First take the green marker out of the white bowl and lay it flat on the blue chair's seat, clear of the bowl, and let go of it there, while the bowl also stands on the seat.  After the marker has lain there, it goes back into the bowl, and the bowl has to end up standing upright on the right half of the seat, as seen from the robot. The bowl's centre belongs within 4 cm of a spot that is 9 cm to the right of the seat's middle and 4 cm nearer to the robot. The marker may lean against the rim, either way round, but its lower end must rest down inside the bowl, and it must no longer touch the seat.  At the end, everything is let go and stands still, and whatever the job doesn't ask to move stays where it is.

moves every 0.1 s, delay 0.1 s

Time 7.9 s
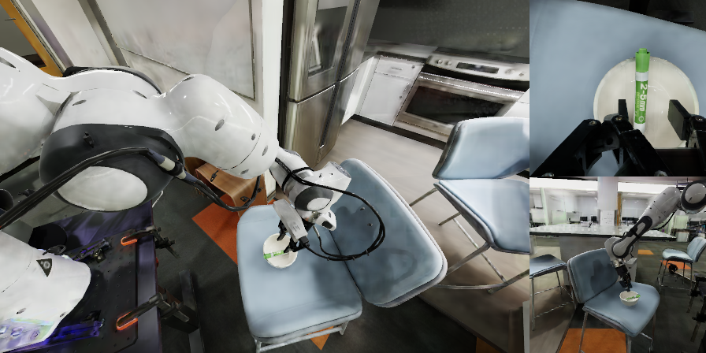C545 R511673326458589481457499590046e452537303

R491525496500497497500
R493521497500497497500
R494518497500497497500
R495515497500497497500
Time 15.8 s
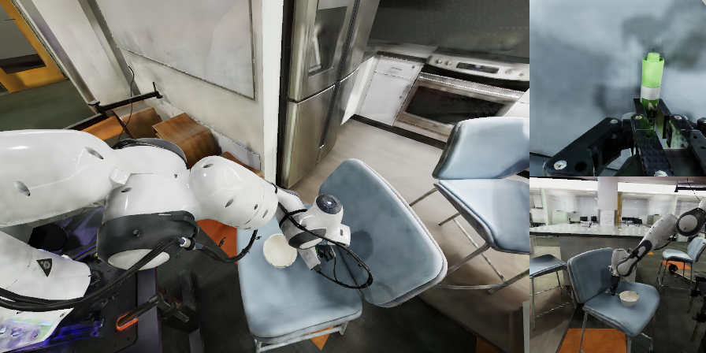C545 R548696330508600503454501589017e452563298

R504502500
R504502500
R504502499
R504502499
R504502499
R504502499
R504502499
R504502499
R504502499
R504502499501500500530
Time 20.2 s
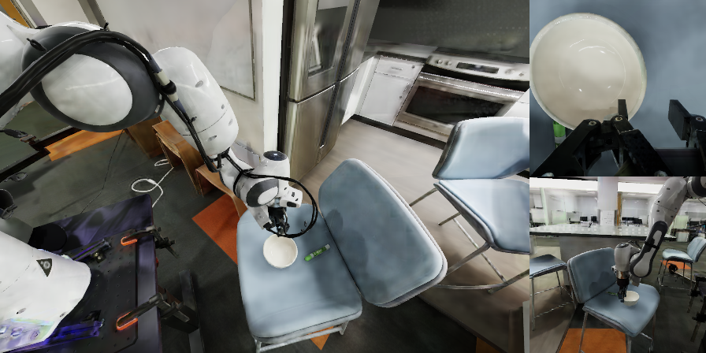C545 R507678345503599485452514587047e441523320

R492479486498502496500
R493480486498502496500
R494480486498502495500
R495480486498502495500
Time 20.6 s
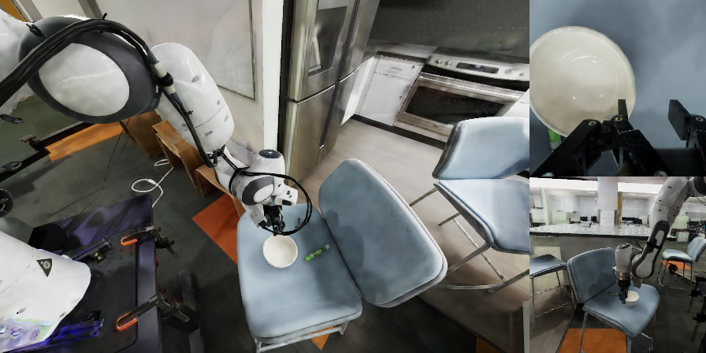C545 R504677346503599484452515586047e440522322

R497480486498502495500
R499480486498502495500
R502480485499503495500
R503481485499503496500
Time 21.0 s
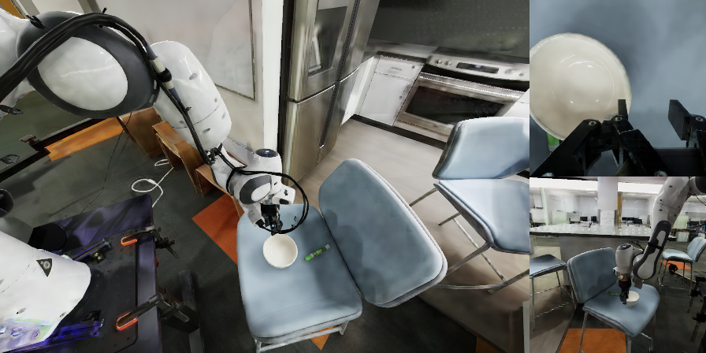C545 R502677346503599483452516586047e439521323

R503481485499502496500
R503481485499502496500
R500483486499502497500
R496488489
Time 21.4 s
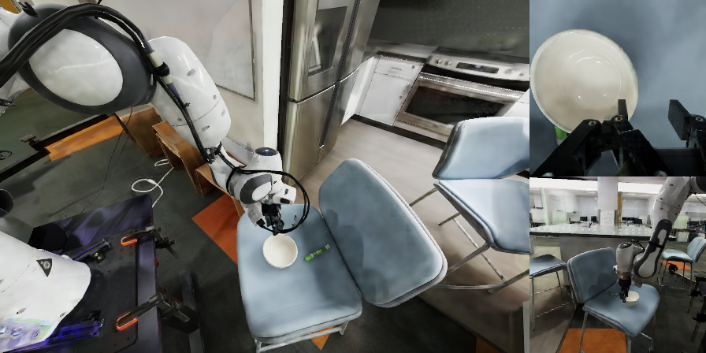C545 R505674344506598483454518587047e438519322

R492494492
R492500496
R495503498
R499504500
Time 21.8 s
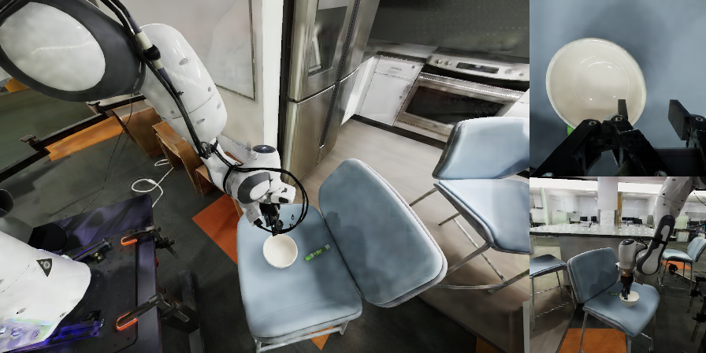C545 R503672342506598482455518587047e438515321

R501504501
R503503502
R503503502
R503503502
R503503502
R503503502
R503503502
R503503502
R502503501
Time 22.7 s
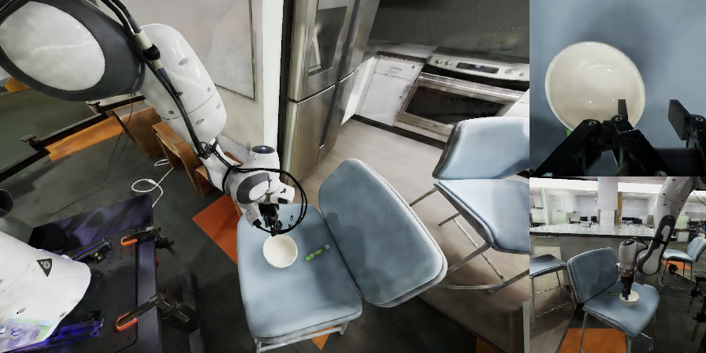C545 R503672342506598482455518587047e438516321

R501503501
R501502500
hold
hold
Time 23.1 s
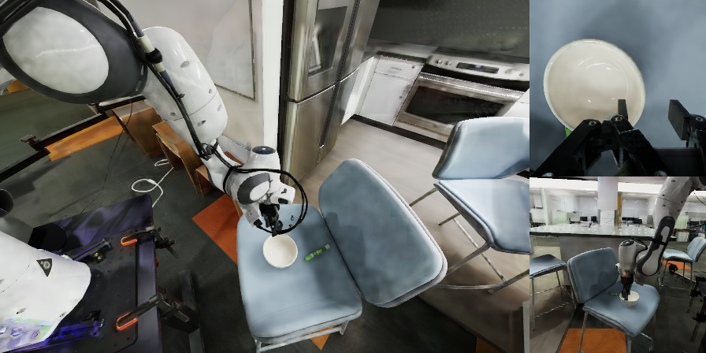C545 R503673343506598482454519587047e438516322

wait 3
R500509498
R500516497
R500522496499500500500
R502523496
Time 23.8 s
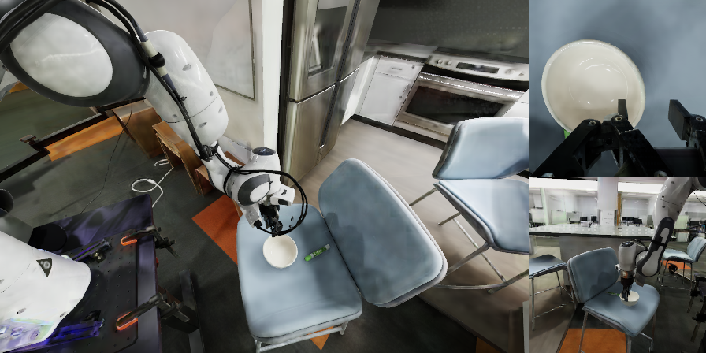C545 R503674342506598482454519587047e438518322

R504521497
R505517498
R505513499500500499500
R505511499
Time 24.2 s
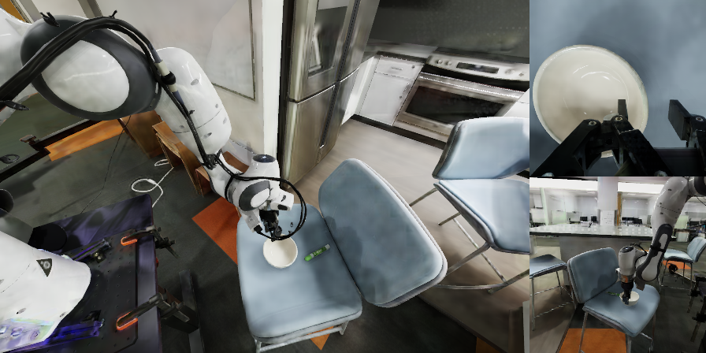C545 R502680341505598481454519586047e440523323

R504511499
R504511499
R504509499
R504506499
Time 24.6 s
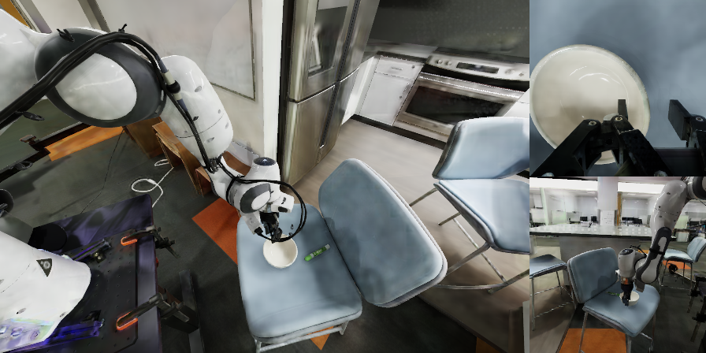C545 R502683341505598480453520586047e440525323

R504503500
R503502500
R503501500
R502501500
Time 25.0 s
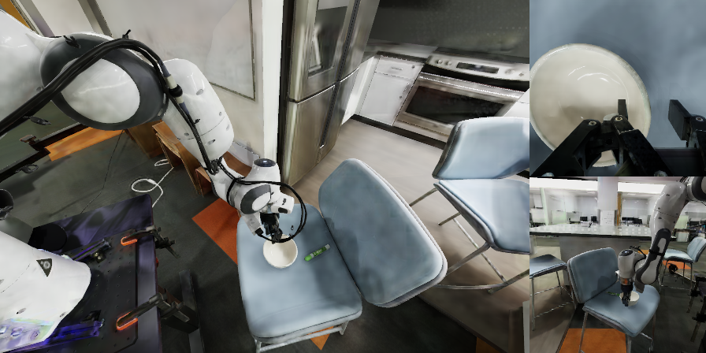C545 R503684341505598480453520586047e440526323

R502501499
hold
hold
R500500500499500500460
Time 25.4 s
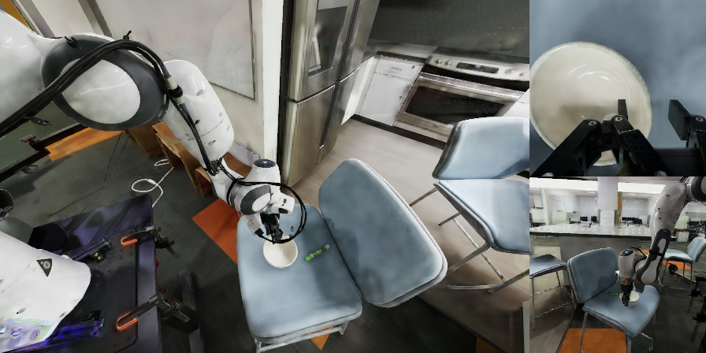C545 R503684340506598481454520587047e440526323

R500500500499500500460
R500500500499500500460
R500500500499500500468
R499500500499500500477
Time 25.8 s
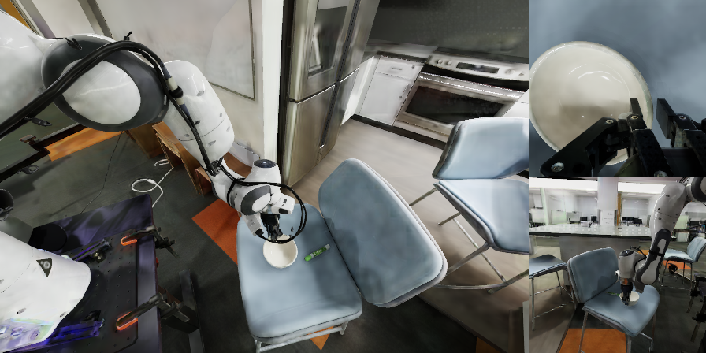C545 R504684341506598481454520587013e440527323

R499499500499500500488
R499499500499500500494
R499499500499500500494
R499499500499500501494
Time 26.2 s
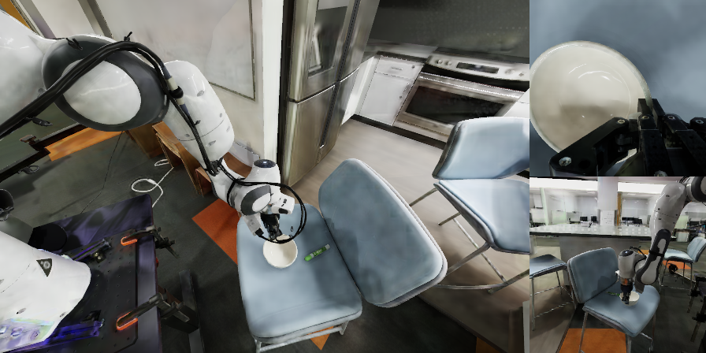C545 R504684341506598481454520587007e440527323

hold
hold
hold
hold
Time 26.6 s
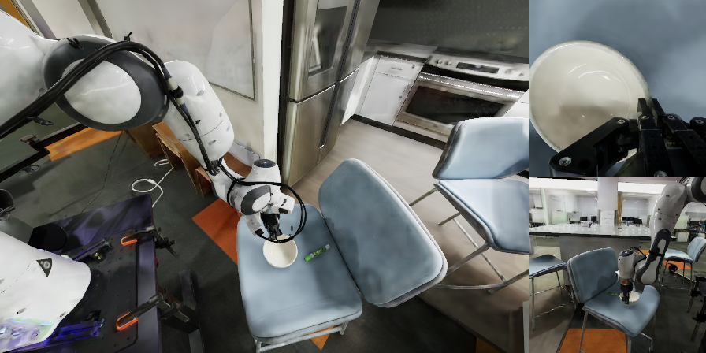C545 R504684341506598480454520586007e440527324

R500486497
R501473494
R505468483499500500494
R508465473498500500494
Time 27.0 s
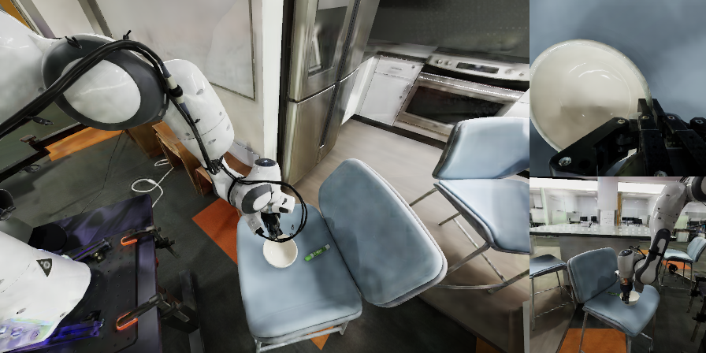C545 R505683340506598479455521587007e440526323

R510471460497499501494
R510479452497498502494
R510485449497498502494
R509492453498497502494
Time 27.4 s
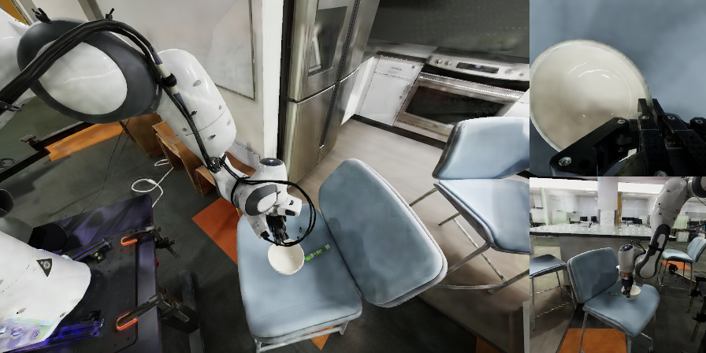C545 R510679329507597475456525586007e441523320

R507496460498497502494
R505498469499497502494
R502498480500497501494
R500503488500496501494
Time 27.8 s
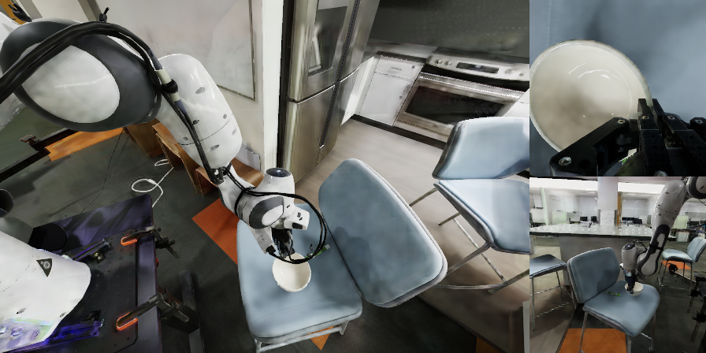C545 R512679318505596473456527586007e444523317

R500506493501496501494
R501509495501496501494
R503509495501497500494
R506509496502497500494
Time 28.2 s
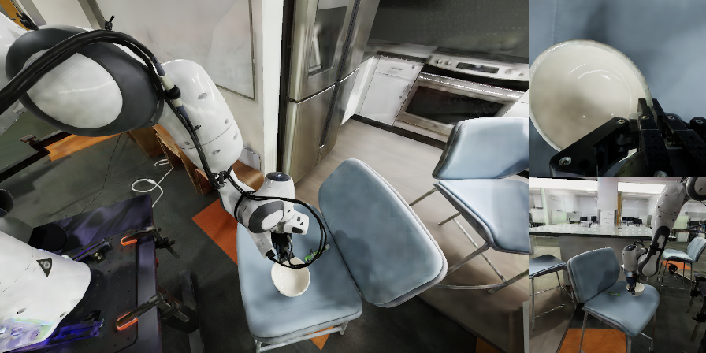C545 R511682317504596472456527585007e444525316

R507508496502497499494
R508508496502497499494
R508507497502497499494
R508505498502497499494
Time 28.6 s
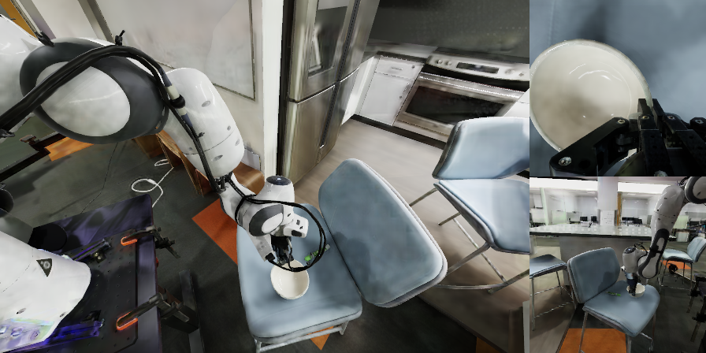C545 R511684315503596471456527585007e445527316

R508502499502497499494
R508501499503497499494
R508501499503497499494
R508501499502497499494
R507501499502497499494
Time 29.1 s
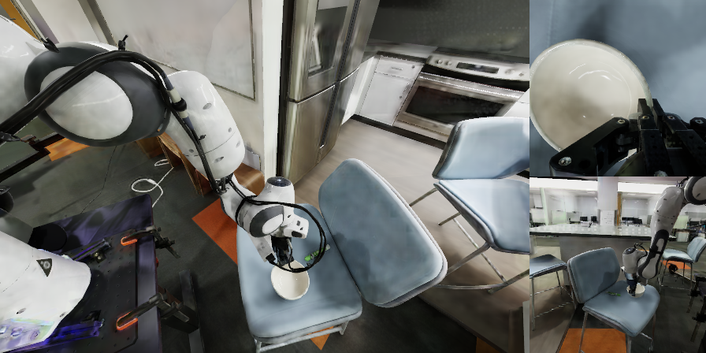C545 R511685315504596471455527585007e445528316

R506501500502497499494
R505501500502497499494
R503501501
R501502502
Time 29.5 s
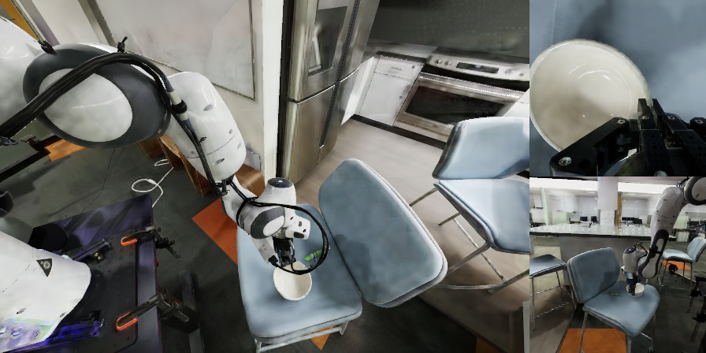C545 R513684315505596473454527584007e446528315

R499502502
R498501502
R499501502
R499501502
R499501502
R499500502
R499500502
R499500502
R499500502501501500540
